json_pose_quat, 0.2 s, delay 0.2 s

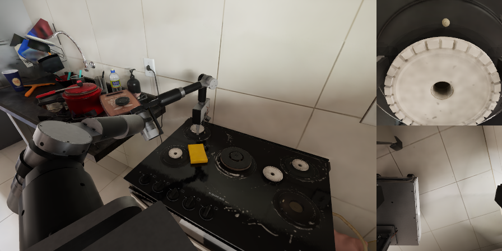R 463 -415 104, 4 1 -100, 1 -100 -1, 82. L 695 668 32, 0 0 -100, -88 -48 0, 76. Base. Head 51 34. Camera 112 57 623, 52 64 -56, 78 -63 1
{"right": {"position": [0.463, -0.415, 0.104], "rotation": [0.006, -1.000, -0.004, -0.020], "gripper": 0.082}, "left": {"position": [0.695, 0.668, 0.032], "rotation": [0.001, 0.859, -0.512, -0.001], "gripper": 0.076}, "base": [0.000, 0.000, 0.000], "head": [0.890, 0.594]}

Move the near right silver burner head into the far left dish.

{"right": {"rotation": [0.005, -1.000, -0.004, -0.020]}, "left": {"position": [0.696, 0.667, 0.024], "rotation": [0.001, 0.858, -0.513, 0.000], "gripper": 0.082}, "head": [0.888, 0.592]}
